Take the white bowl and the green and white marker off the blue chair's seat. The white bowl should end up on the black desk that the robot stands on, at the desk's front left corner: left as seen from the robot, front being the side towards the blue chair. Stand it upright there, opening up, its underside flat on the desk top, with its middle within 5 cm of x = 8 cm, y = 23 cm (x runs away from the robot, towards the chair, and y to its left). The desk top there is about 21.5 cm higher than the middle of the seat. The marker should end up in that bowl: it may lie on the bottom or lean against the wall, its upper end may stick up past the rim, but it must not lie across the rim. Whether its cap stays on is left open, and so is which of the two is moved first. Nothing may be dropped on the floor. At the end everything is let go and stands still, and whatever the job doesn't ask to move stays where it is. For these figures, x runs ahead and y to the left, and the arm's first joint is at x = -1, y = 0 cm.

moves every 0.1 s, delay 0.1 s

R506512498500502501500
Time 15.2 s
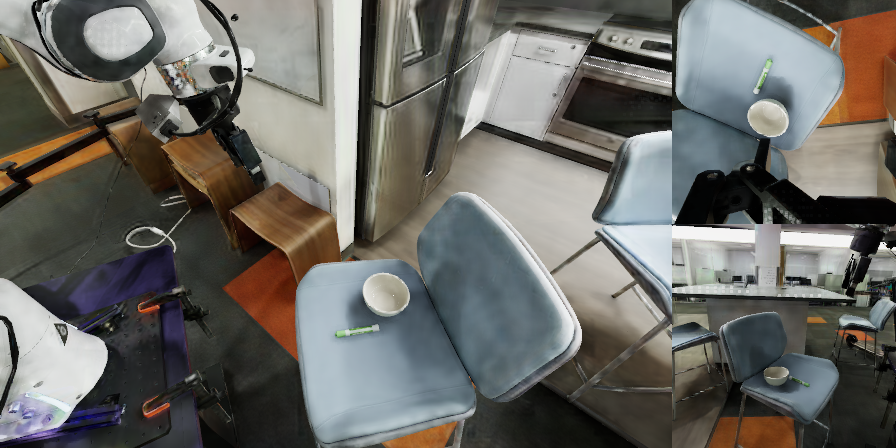C544 R459588375524597499441515580089e361480302

R512525495500503502500
R519537493501505502500
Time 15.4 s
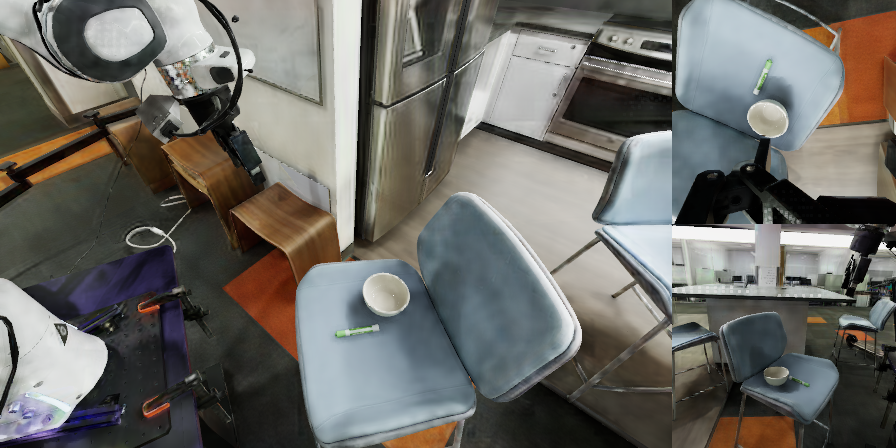C544 R459590375523597499442515580089e362480303

R525544491501506503500
R528547491501506503500
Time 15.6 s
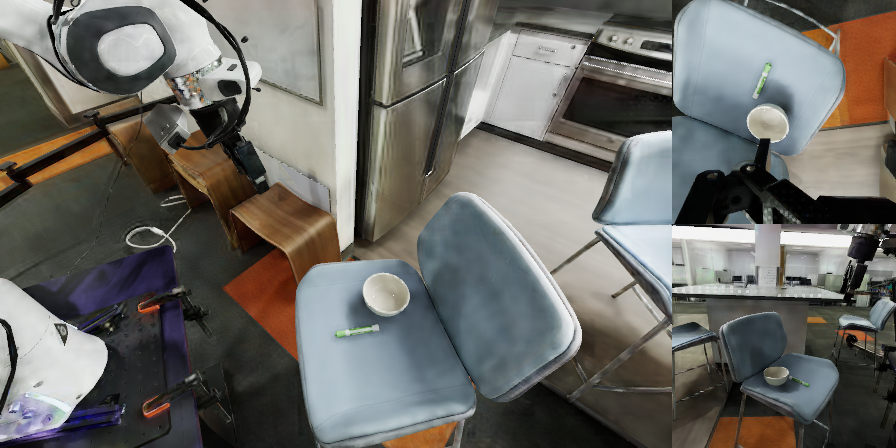C544 R461596373522598499444513582089e366479305

R523535494500505502500
R523535495500505501495
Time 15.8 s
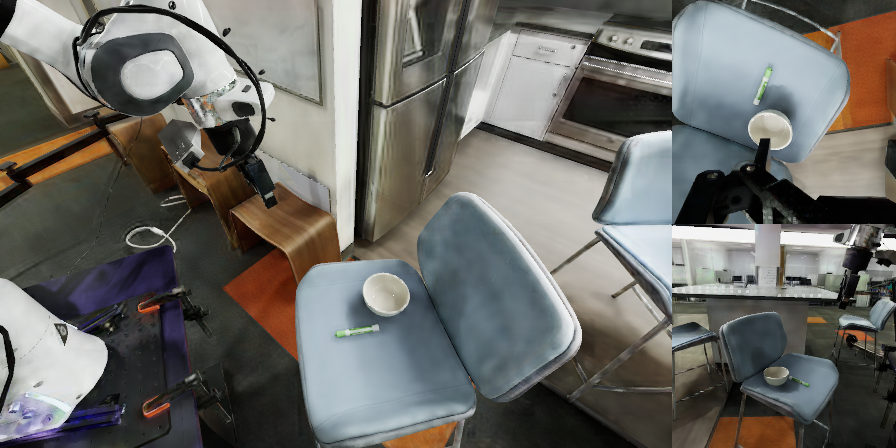C544 R464603371520598499446512583089e372479308

R524534496501505501495
R528538496501505501500
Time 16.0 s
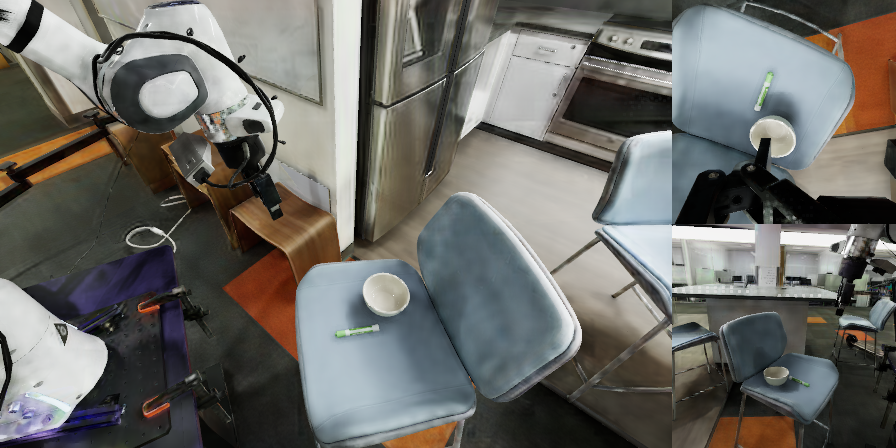C544 R466607371519598498447512584083e377479311

R524530497501504501500
R526533497501505502500
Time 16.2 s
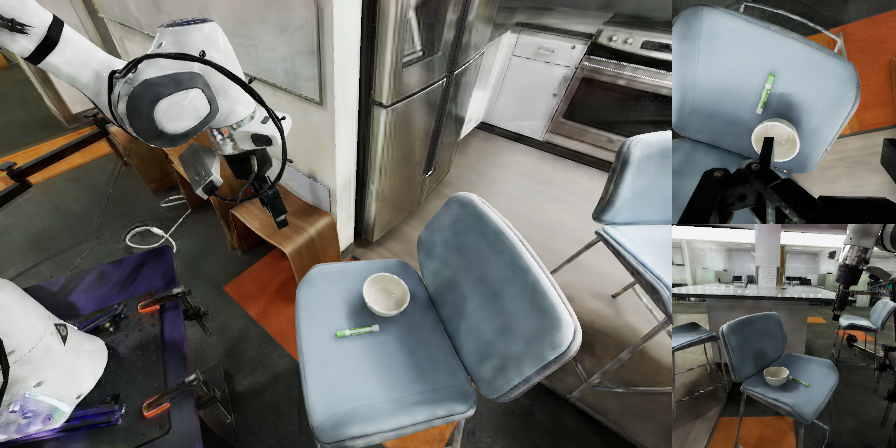C544 R469614369518598498449511586084e384479313

R527535498501505502500
R529539497501506502500
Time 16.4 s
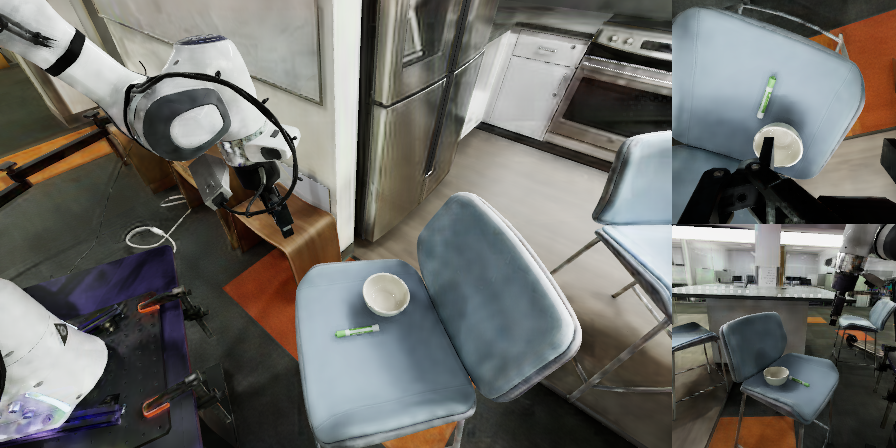C544 R471617368517599498451510586084e389480315

R525532498501504502500
R526535498501505502500
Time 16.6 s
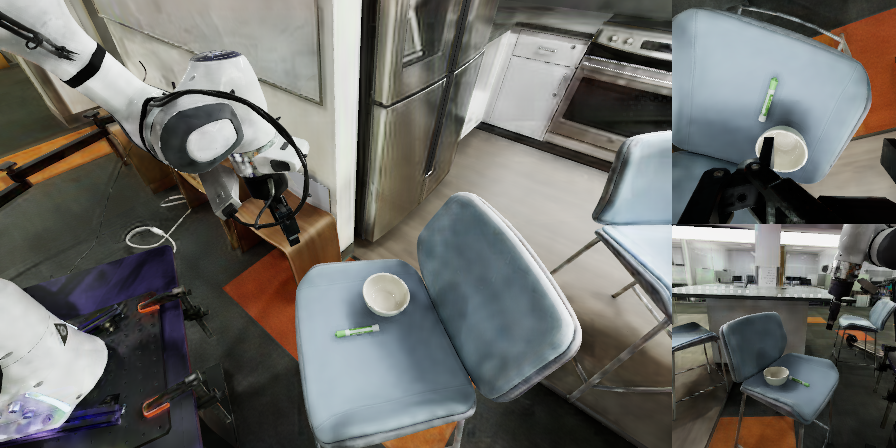C544 R474623367515599498453509588084e395481316

R527536497501505502500
R530540496501506502500
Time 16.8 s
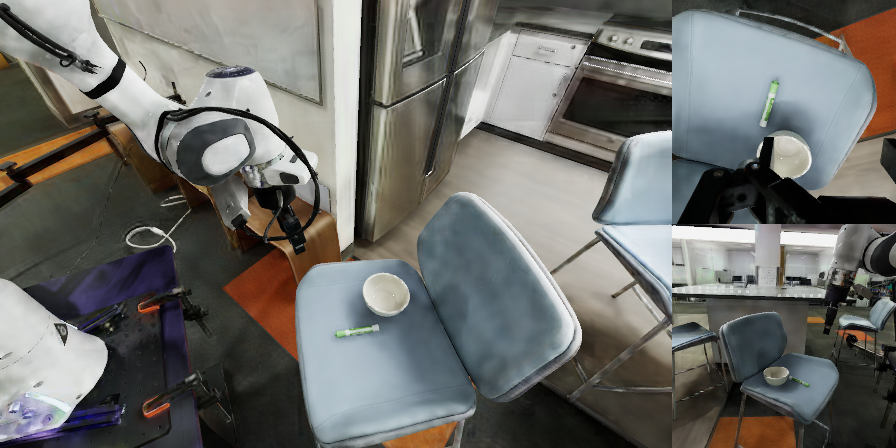C544 R477628366513599498455508589084e402484318

R525533497501504501500
R526536497501504501495
